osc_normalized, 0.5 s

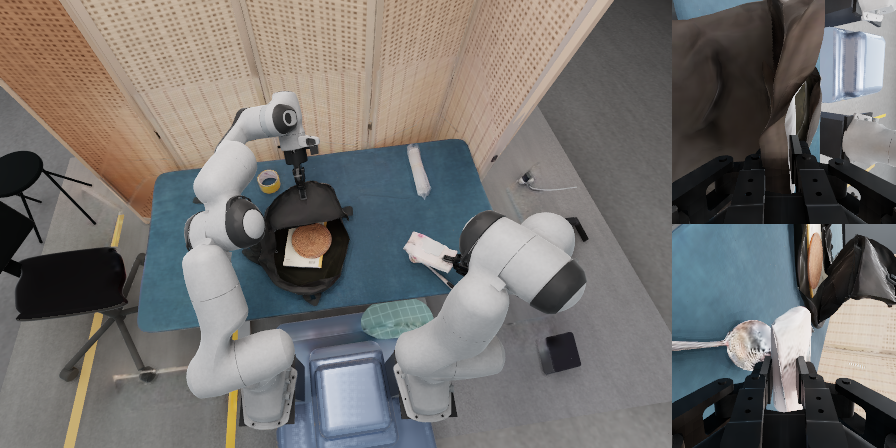R 320 -369 125, 51 76 -40, 23 33 92, 17. L 555 118 228, -68 -11 -73, -73 -3 68, 9. Camera -115 6 1225, 48 0 -88, -4 -100 -2

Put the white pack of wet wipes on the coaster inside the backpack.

[0.127, 0.419, 0.008, -0.028, 0.026, 0.073, 1.00, 0.000, 0.000, 0.000, 0.000, 0.000, 0.000, 0.99]
